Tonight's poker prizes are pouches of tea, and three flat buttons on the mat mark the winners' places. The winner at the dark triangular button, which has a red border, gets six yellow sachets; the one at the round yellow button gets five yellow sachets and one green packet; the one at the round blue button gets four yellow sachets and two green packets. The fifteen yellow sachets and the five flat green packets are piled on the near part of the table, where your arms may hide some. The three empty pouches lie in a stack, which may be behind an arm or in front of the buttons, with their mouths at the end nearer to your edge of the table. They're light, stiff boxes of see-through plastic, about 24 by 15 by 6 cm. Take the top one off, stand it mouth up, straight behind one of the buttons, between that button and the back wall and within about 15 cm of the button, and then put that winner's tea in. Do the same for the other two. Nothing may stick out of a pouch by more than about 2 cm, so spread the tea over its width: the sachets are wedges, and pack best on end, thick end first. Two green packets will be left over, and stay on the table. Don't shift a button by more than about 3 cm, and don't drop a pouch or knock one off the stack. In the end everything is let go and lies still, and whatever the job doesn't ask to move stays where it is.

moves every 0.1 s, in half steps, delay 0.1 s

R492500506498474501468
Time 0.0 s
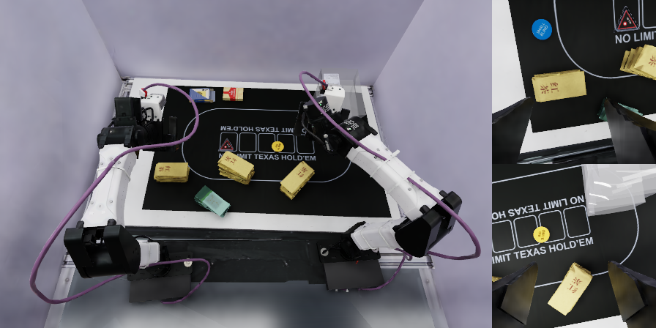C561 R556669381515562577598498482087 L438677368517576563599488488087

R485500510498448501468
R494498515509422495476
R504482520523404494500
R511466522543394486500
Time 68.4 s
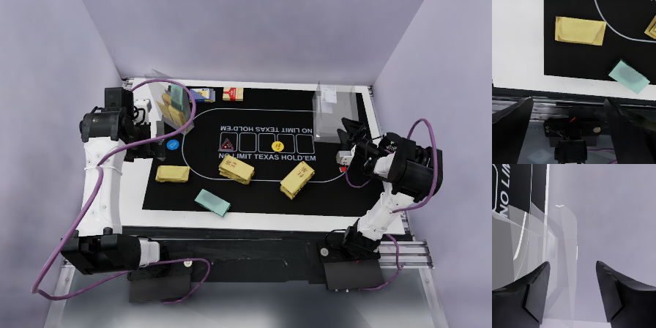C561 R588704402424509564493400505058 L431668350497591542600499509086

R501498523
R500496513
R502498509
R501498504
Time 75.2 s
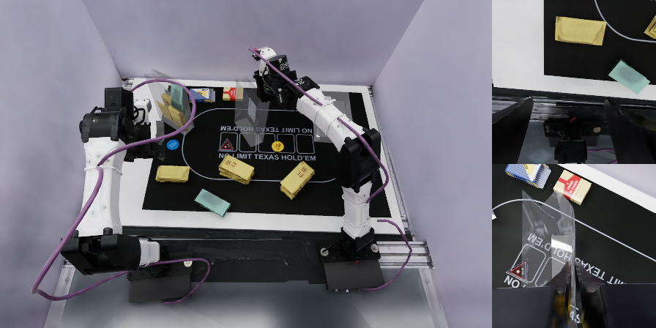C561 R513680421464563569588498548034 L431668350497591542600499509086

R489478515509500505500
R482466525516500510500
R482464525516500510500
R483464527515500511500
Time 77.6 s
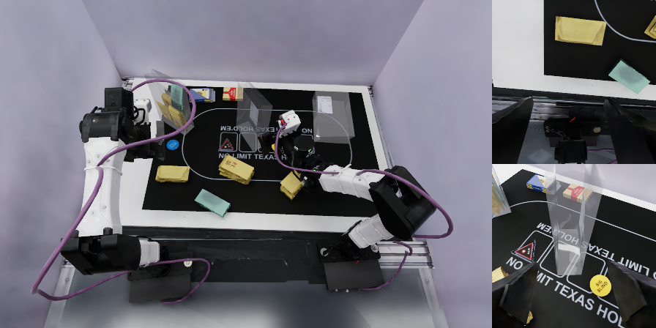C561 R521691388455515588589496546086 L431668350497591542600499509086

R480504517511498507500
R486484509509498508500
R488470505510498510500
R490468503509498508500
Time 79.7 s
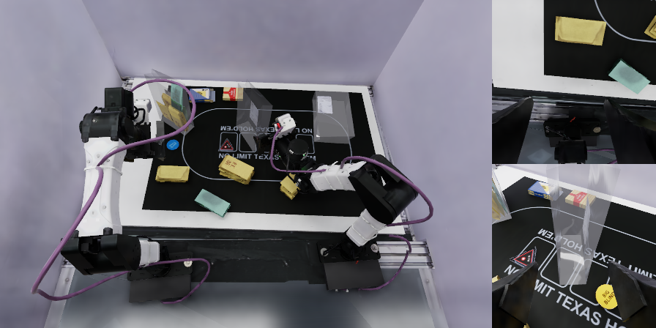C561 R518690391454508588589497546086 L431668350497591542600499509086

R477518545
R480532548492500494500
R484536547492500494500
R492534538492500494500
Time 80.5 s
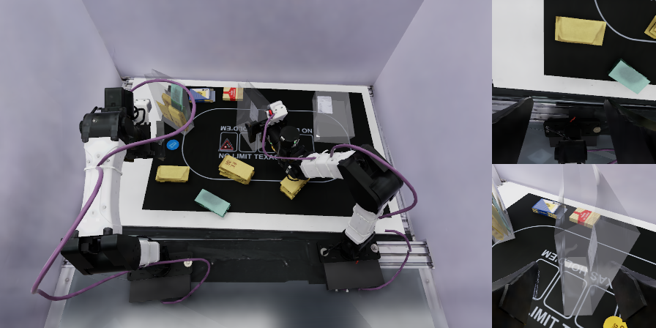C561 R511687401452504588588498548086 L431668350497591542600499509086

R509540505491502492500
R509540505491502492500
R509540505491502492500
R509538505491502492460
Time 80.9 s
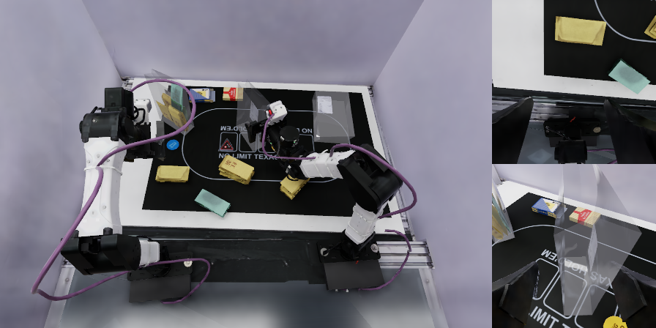C561 R512688401453506588588498547086 L431668350497591542600499509086

R507528502493502495460
R503512500497500497470
R502506499499500498485
R502506499499500498485
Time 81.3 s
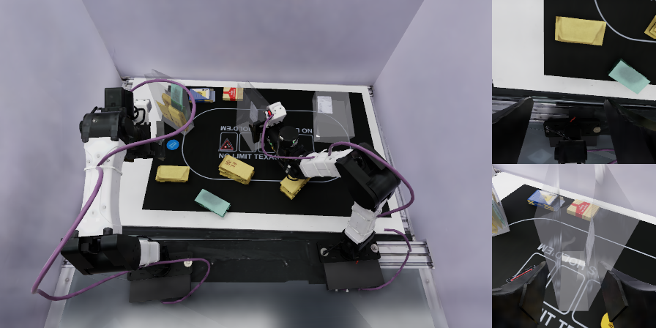C561 R512691402453508588588498547062 L431668350497591542600499509086

R502506499499500498485
R502506499
R502506499
R502506499
R502506499
R502506499
R502506499
R502506499
R502506499
R502506499
R502506499
R502504499
R502504499
R502504499
R502504499
R502504499
R502504499
R502504499
R502504499
R502504499
R502504499
R502504499
R502504499
R502504499
R502504499
R502504499
R496492493493494495490
R490478488491490492490
R475458492490468490490
R457440499492448491490
R446438513496432495490
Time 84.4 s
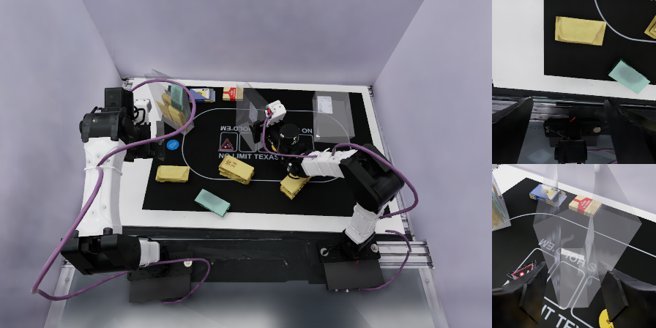C561 R512691402447516583584496554062 L431668350497591542600499509086

R440438516500424503490
R434444518502418506490
R434452521502416509490
R437454524503414510490
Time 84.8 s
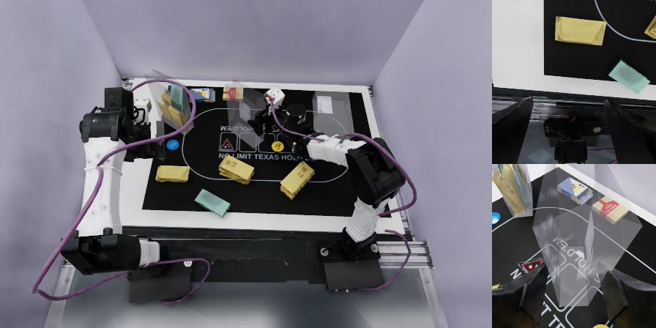C561 R508689407424521562563500578062 L431668350497591542600499509086

R441450523506414513490
R443450521506416516490
R448450522506418516490
R452448524510426518490
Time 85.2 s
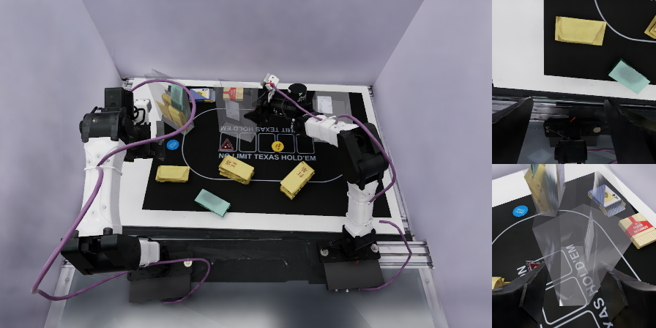C561 R502689414407519531533505594062 L431668350497591542600499509086

R459446526512432518490
R467460522516446516490
R471474521517458514490
R480490511515474511490
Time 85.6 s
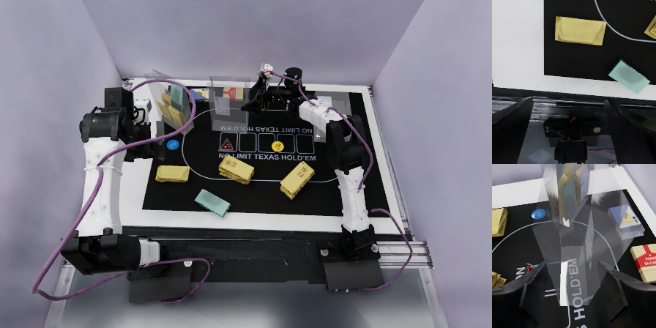C561 R499689421401512507508505600062 L431668350497591542600499509086

R487496506515486509490
R492500499512494505490
R493514501509496505490
R493514501507498505490
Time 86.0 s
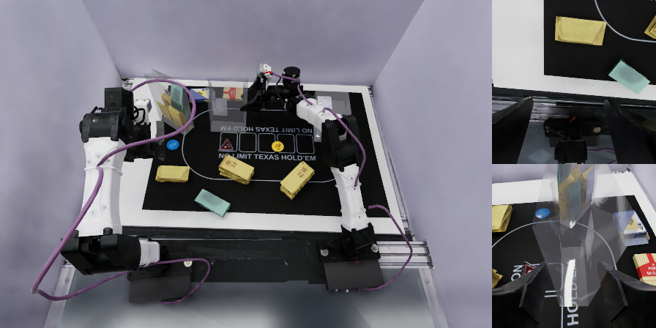C561 R498691421400509503503502600062 L431668350497591542600499509086

R494512502
R494512502
R494512502
R494512502
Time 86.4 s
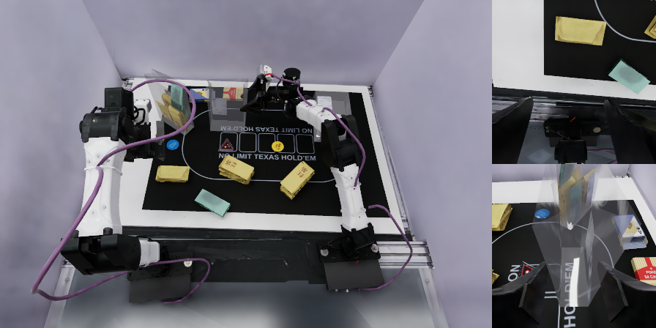C561 R498691421400508502502499600062 L431668350497591542600499509086

R494510502
R497510503
R498510501
R498510501
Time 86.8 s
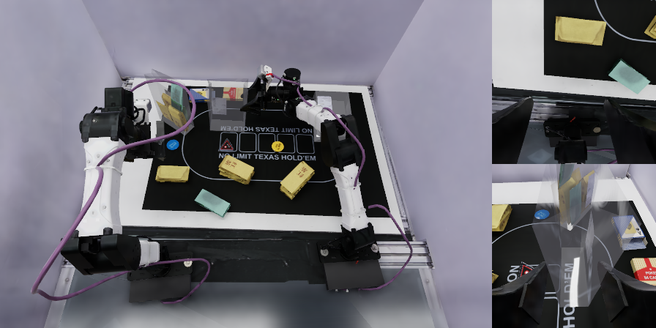C561 R498691421400507502502499600062 L431668350497591542600499509086

R498510501
R500510500
R500510500
R500510500497500497526 L532512510496484485500
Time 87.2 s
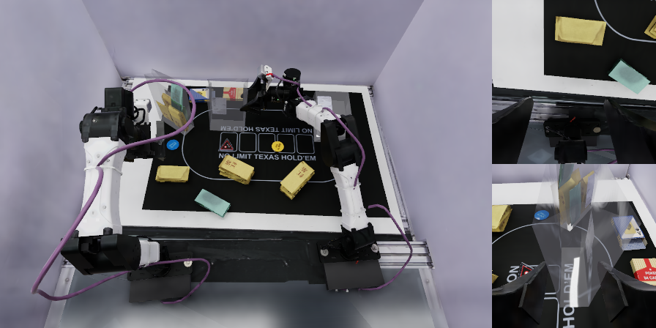C561 R498691422400506502502499600062 L431668350497591542600499509086

R500510500497500497526 L564522517491466474500
R500508500499500498523 L609542532480448460500
R499482498 L640554540471436452500
R497452500511498504500 L658560544463426452500
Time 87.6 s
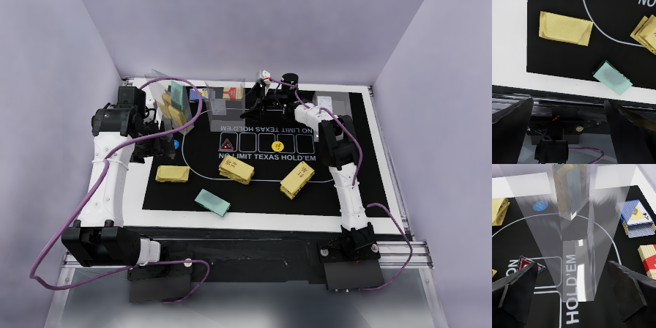C561 R498700422401510503503506600086 L442674353502594534597489523086

R497444503515498506500 L666556547460420455500
R524444498515494506500 L669548547457414463500
R550444492515492506500 L669546547453410469500
R586444488518492506500 L667552549451410478500
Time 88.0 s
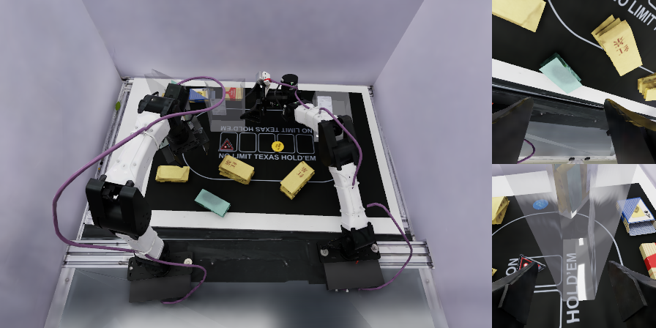C561 R499699421400510502502504600086 L466686361510598516581483555086

R616448487521494506500 L665558543450412487500
R643454465532498505500 L633568535460430492500
R652460442544502503500 L603576527471446496500
R649464408555502501470 L549572503479466499500
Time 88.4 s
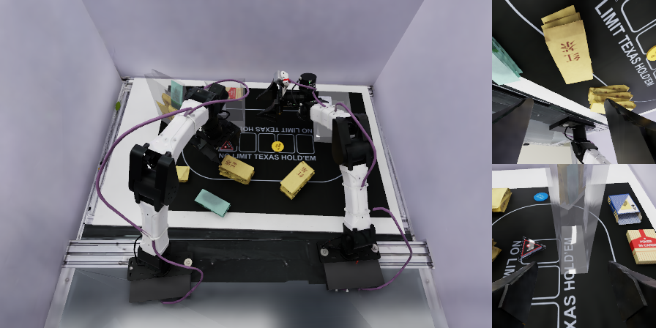C561 R520697418401510506506499600086 L489699368512599500560493579086

R645456399567502499470 L516562494486478501500
R637458400583504497478 L501538492490488500500
R636470404591508495500 L498520488492492499500
R629494412598512487500 L501504492494494499500
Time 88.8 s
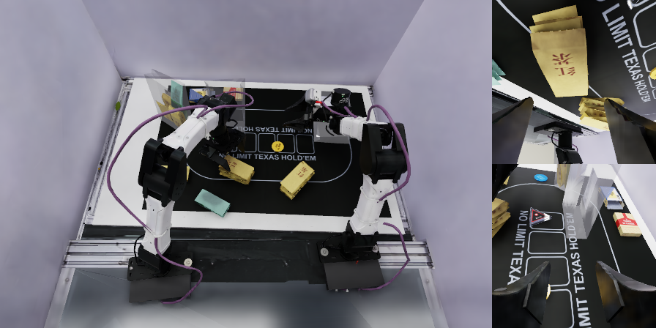C561 R544694402402509516513469594057 L491706369511599497555496584086

R623508422605514483500 L500502490493496498500
R617514437618518473500 L499502486492496499500
R611516442625518467500 L499502486490496500500
R603518449628520457500 L497502487491496502500
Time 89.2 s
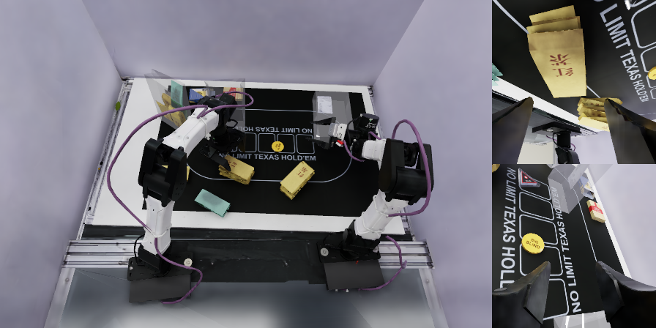C561 R564701390407509534519430569057 L492706369512599498554495584086

R597518454628520451500 L497500490493498501500
R592526460617522447500 L497502490494498502500
R591532466609522446500 L496502493
R570538494578518459500 L496502495
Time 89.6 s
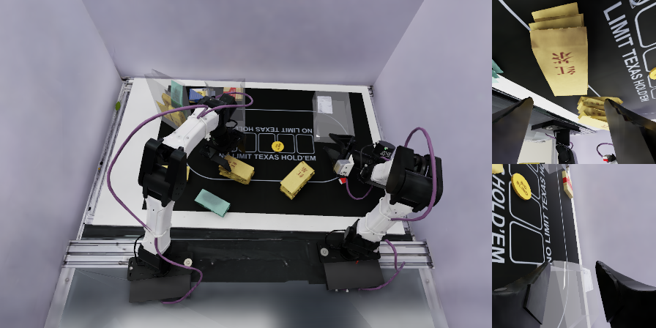C561 R579710383415508552505403522057 L492706368512599496553497585086

R550538516551512471500
R521524535528502484500
R506516545515498493500
R502506540507496496500 L500498503
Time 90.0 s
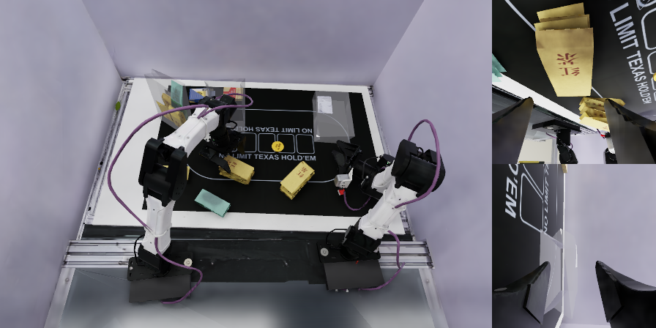C561 R586717386419507559495400504057 L491707367511599494553499585086

R496506524 L501496504
R494506508 L501496504
R495508504 L501498504
R495508504 L501498504
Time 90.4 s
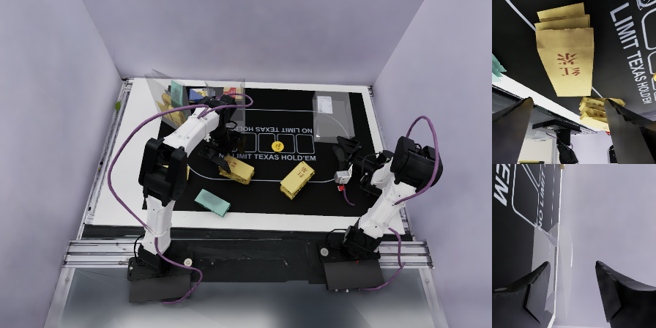C561 R587717389419506558493400501057 L491707367511599494553499585086

R494508502 L501498504
R496508501495498504500 L501498504
R494510499495498504500
R497508500495500504500
hold
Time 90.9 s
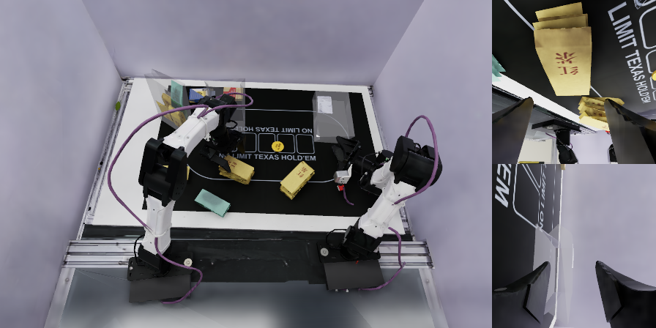C561 R586718389418506558494400503057 L491707368511599495553498585086

R500496500
R501494502
R501496502
hold
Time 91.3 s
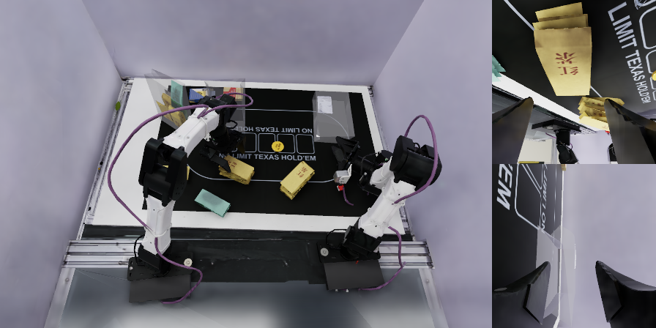C561 R586718390418506558495400503057 L491707368511599495553499585086

hold
hold
hold
hold
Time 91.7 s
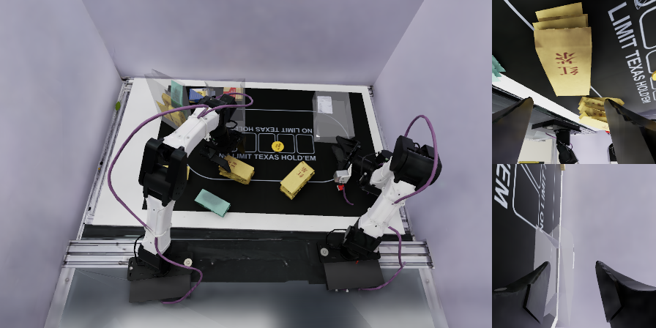C561 R586718390419506558495400502057 L491707368511599495553499585086

L505514509505498496500
L508528516509494495500
L507548515507492496500
L504566507506488498500
L503560503504490499500
L502556499502490499500
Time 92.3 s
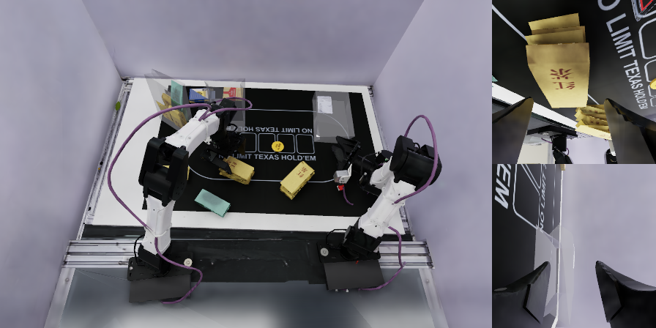C561 R586718390419506558495400503057 L492715368512599496549498587086

L502540499502492499500
L501536494500494500500
L501528492
L499520493
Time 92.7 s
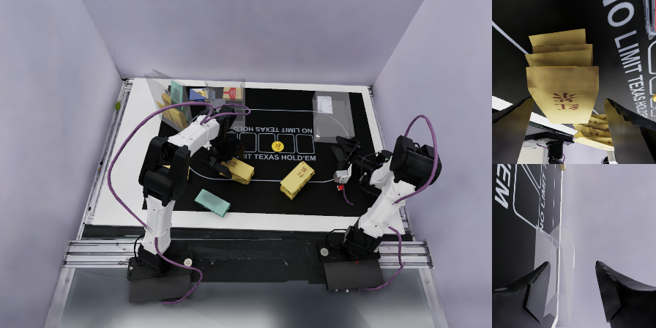C561 R586718390419506558495400503057 L491719368512599497547497588086

L501514494
L499512493
L500512490
L500512490
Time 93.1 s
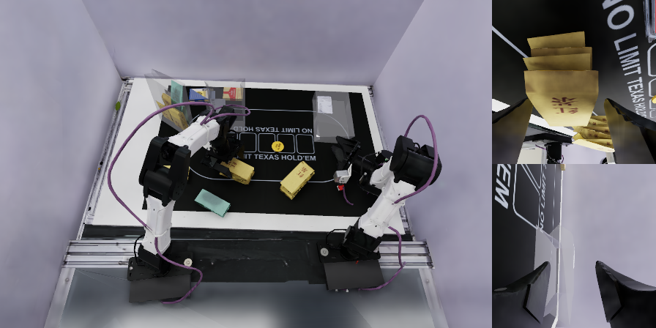C561 R586718390419506558495400503057 L492719368512599497547497588086

L500510490
L499504496
hold
hold
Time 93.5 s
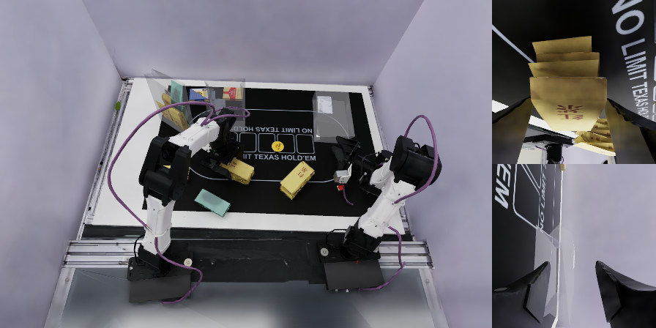C561 R586718390419506558495400503057 L491721367512599496546498589086

hold
hold
hold
L500498500500500500460
L500498500500500500460
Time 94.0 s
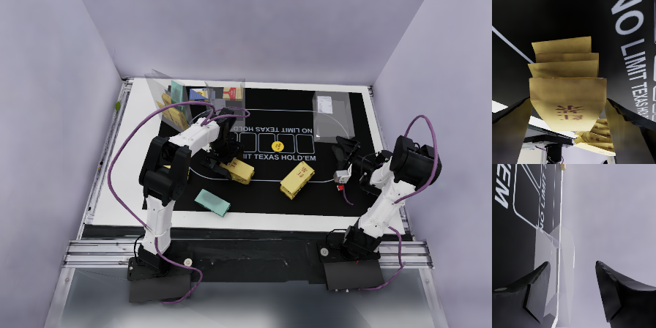C561 R586718390419506558495400503057 L491721367512599496546498589077

L500498500500500500460
L500498500500500500481
L501498502500500500482
L501498502502500499482
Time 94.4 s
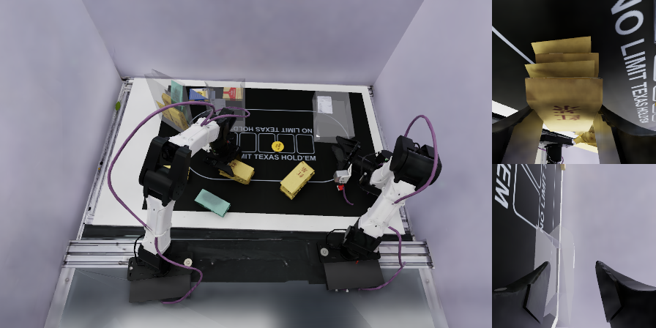C561 R586718390419506558495400503057 L491721367512599496546498589054

L495474488494500502490
L488448476489500506490
L488402482494504505490
L489360496504510505490
L490332535535530502490
L484316562564550502490
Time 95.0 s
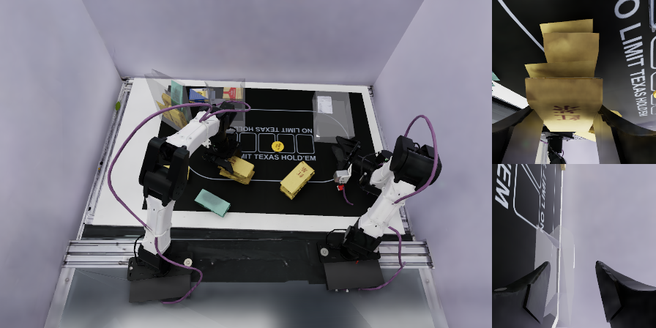C561 R586718390419506558495400503057 L491708369511599497547498588054

L476320577584564508490
L472326585595570515490
L470336589601568525490
L472338601606566531490
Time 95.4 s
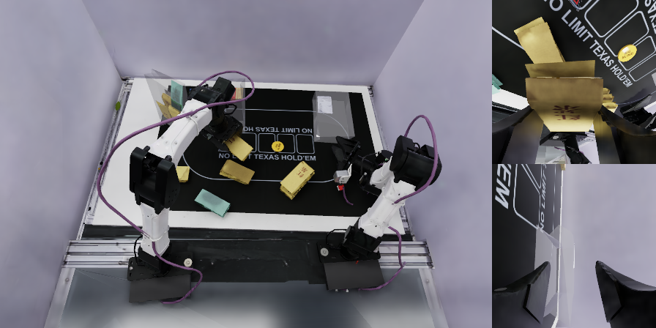C561 R586718390419506558495400503057 L489686378512595530570471565054

L472330611611560538490
L472316614615554542490
L472304614618544548490
L470296611621534553490
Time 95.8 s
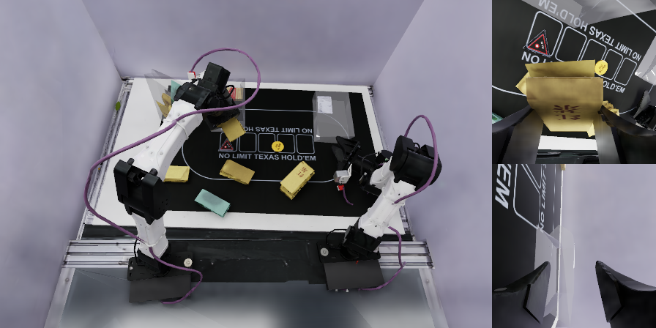C561 R586718390419506558495400503057 L485667390511574566588462528054

L469294606618522558490
L466292603618512561490
L478316614605504556490
L487344620593496550490
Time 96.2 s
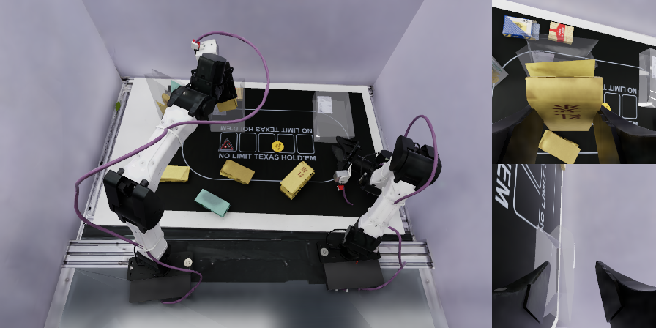C561 R586718390419506558495400503057 L482648403506539592598479502054

L505404616564496533490
L522468611536498522490
L526498595520500512490
L521498576515500506490
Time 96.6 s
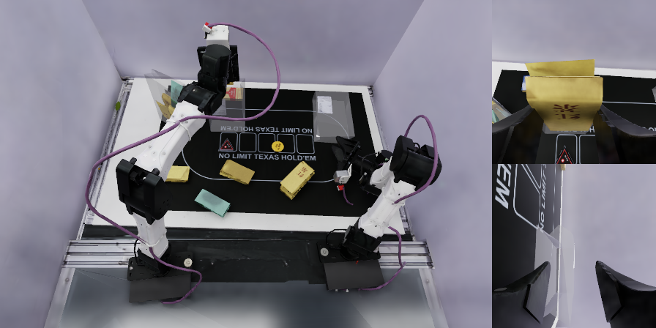C561 R586718390419506558495400503057 L485645418502523597600493500054

L513468547517500502490
L506442529522500498490
L500434516523500497490
L496438511520500496490
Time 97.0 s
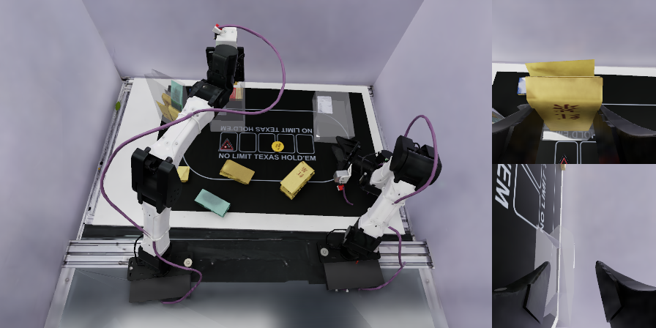C561 R586718390419506558495400503057 L487649422502524597600495499054

L496442511519498498490
L496444511519498498490
L498448510517498499490
L496462508513498497490
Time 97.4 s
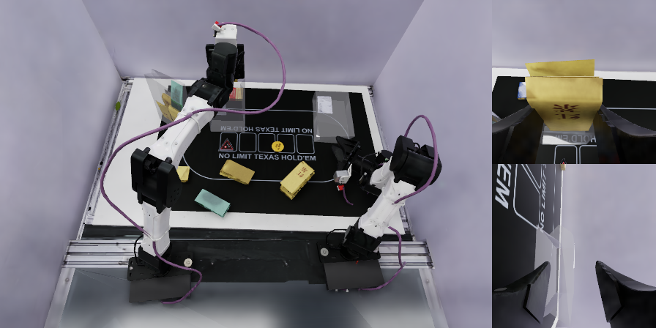C561 R586718390419506558495400503057 L488644423502519598600494499054

L495480504507498499490
L497494503
hold
hold
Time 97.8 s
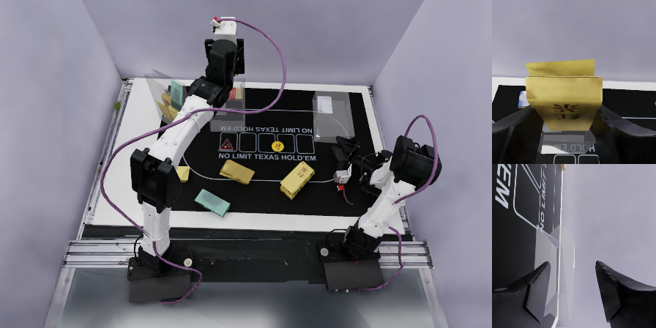C561 R586718390419506558495400503057 L487642424502515599600494499054

L497504500
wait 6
L502504499
L502504499
hold
hold
hold
hold
L502508499503502497490
L503512497507502496490
L503536497507500496490
L502546493507500496490
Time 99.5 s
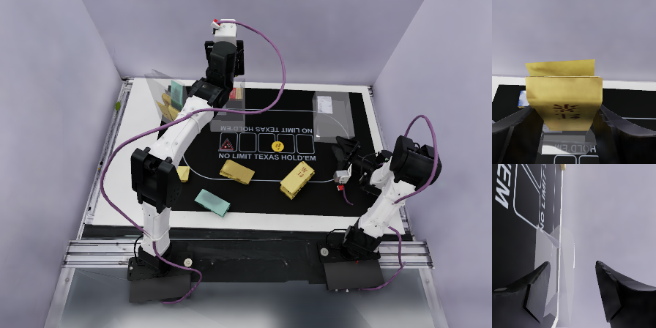C561 R586718390419506558495400503057 L487648424501517599600495500054

L502532490509500495490
L504512489512500493490
L512494490515500493490
L521492488515500493490
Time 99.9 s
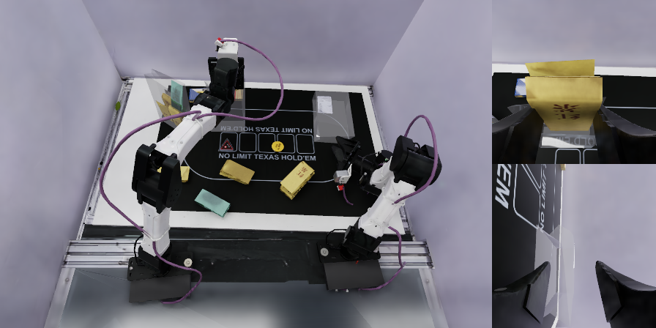C561 R586718390419506558495400503057 L487660425501520598600497500054

L523492487512500493490
L525498487509502495490
L523492487506502495521
L515488490506500495521
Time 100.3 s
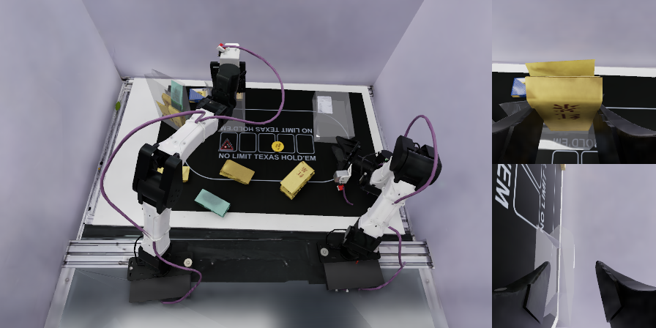C561 R586718390419506558495400503057 L489662424501518598600496499055

L509486492506500495519
L506488492506500495500
L508488491506500495500
L508490491505500496500
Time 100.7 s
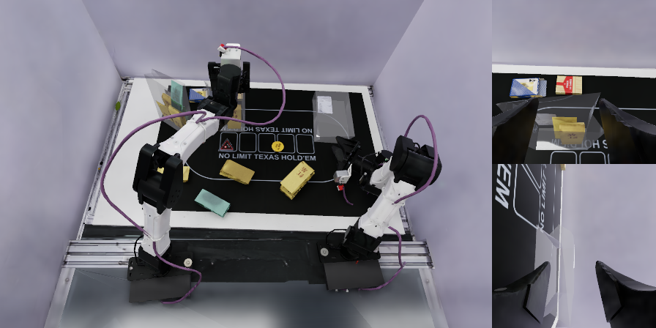C561 R586718390419506558495400503057 L489662424501517599600496500074

L506490492
L503470472496504501500
L495456453489508506500
L473460414472528523500
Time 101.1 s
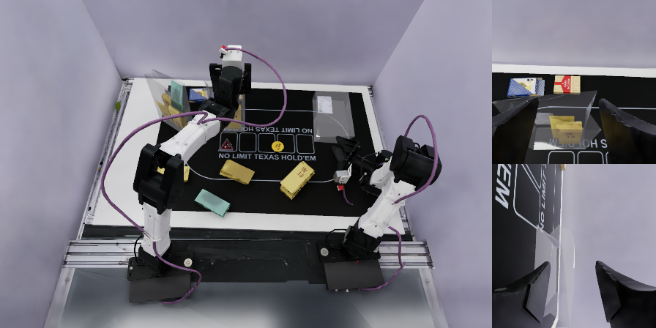C561 R586718390419506558495400503057 L490661422502518598600496499074

L454474382457548538500
L435526367442564556513
L416582367431574570513
L406638373423576579510
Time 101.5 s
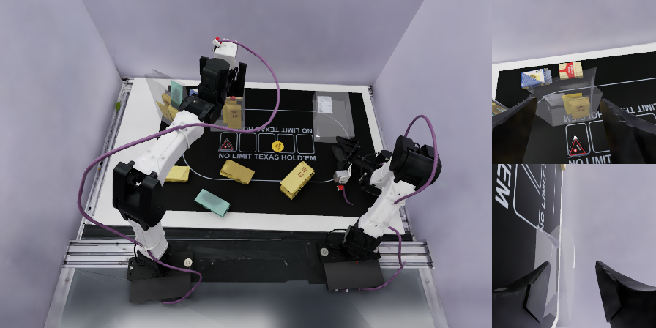C561 R586718390419506558495400503057 L482649407517531594597509480086

L408672373414580584500
L410674369413582583500
L406656365416582580500
L403636367419582577500
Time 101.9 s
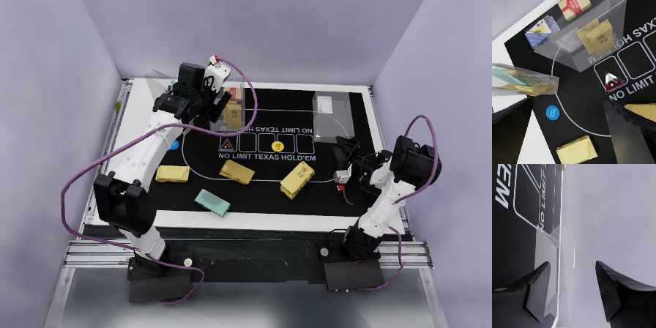C561 R586718390419506558495400503057 L468667394522568570578530445086

L402626371422582578500
L402624378422582578500
L401626387420580576500
L399638394420576576500
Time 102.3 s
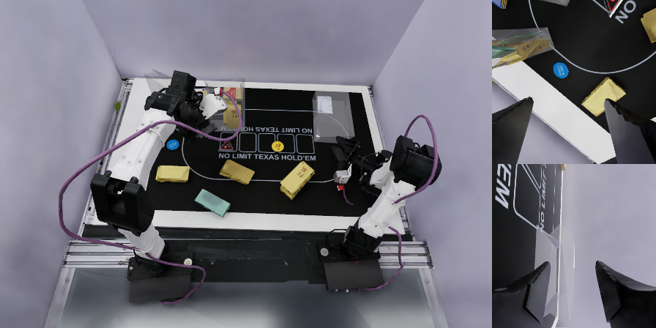C561 R586718390419506558495400503057 L457679382512590542543533416086

L396644396420572576500
L415644412432558562500
L434640430446546547500
L459622443456530528500
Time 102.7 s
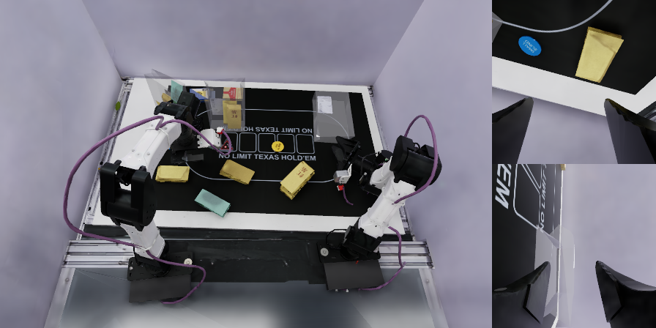C561 R586718390419506558495400503057 L447700370490599514511515402086

L477606457466518515500
L488570473475510508500
L492544481481508502500
L492528481483506504500
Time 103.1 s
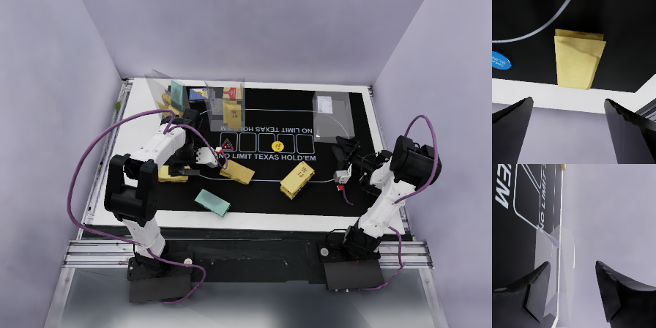C561 R586718390419506558495400503057 L445710368486599508505508400086

L492524478481506502500
L493524472480506504500
L491524471480506504500
L493522469480504504500
